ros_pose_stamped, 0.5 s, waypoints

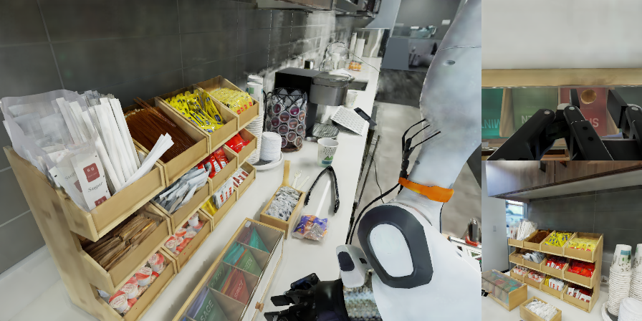R 449 285 54, 76 5 -65, -5 100 2, 36. Camera 362 608 571, 42 -77 -48, -87 -49 3
pose: {position: {x: 0.4491, y: 0.2848, z: 0.0542}, orientation: {x: -0.019, y: 0.908, z: 0.021, w: 0.418}}
gripper: {position: 0.0356}

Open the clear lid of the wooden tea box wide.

pose: {position: {x: 0.4736, y: 0.2881, z: 0.0402}, orientation: {x: -0.024, y: 0.906, z: 0.011, w: 0.422}}
gripper: {position: 0.0358}
